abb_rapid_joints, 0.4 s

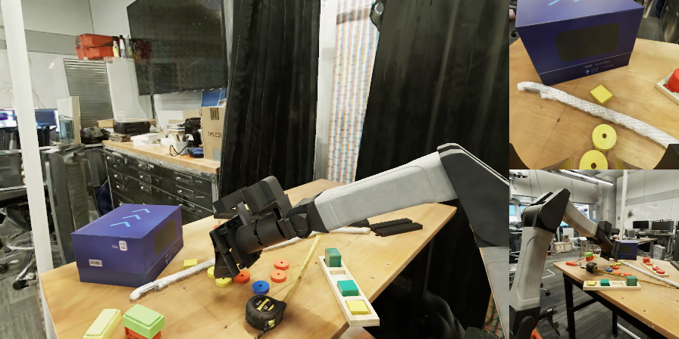R joints 17 109 83 -4 0 0, 518 158 38, 82 25 -51, 29 -96 0, 51. Camera 67 476 393, 72 -66 -23, -68 -73 -2
MoveAbsJ [17.0,109.4,82.5,-3.5,0.0,0.0], vmax, fine, tool0;
g_MoveTo 50.8;

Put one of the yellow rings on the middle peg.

MoveAbsJ [16.8,112.7,83.2,-3.4,-0.1,-0.3], vmax, fine, tool0;
g_MoveTo 50.3;
